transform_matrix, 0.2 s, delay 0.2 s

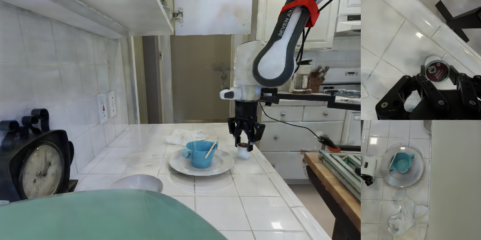R 369 -134 42, 0 0 -100, -74 68 0, 50. Camera 436 578 322, 21 -94 -25, -98 -21 -3
matrix: -0.678 -0.735 0.003 0.369 -0.735 0.678 0.000 -0.134 -0.002 -0.002 -1.000 0.042; gripper: 0.050

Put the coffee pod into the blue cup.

matrix: -0.678 -0.735 0.003 0.367 -0.735 0.678 0.000 -0.133 -0.002 -0.002 -1.000 0.044; gripper: 0.010
